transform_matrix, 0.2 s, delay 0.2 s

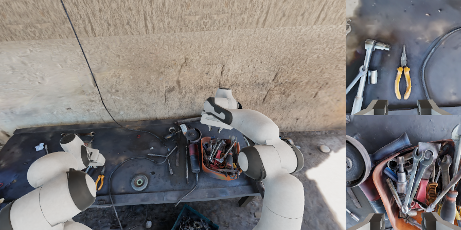R 641 -236 228, -33 14 -93, -33 -94 -2, 38. L 452 533 186, 0 0 -100, -4 -100 0, 29. Camera -45 29 1133, 68 0 -73, -4 -100 -3
right matrix: 0.885 -0.327 -0.330 0.641 -0.299 -0.945 0.136 -0.236 -0.356 -0.022 -0.934 0.228; gripper: 0.038
left matrix: 0.999 -0.035 -0.003 0.452 -0.035 -0.999 0.001 0.533 -0.003 -0.001 -1.000 0.186; gripper: 0.029

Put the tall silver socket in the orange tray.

right matrix: 0.940 -0.340 -0.010 0.603 -0.340 -0.940 0.005 -0.233 -0.011 -0.002 -1.000 0.282
left matrix: 0.999 -0.035 -0.002 0.452 -0.035 -0.999 0.001 0.533 -0.002 -0.001 -1.000 0.186
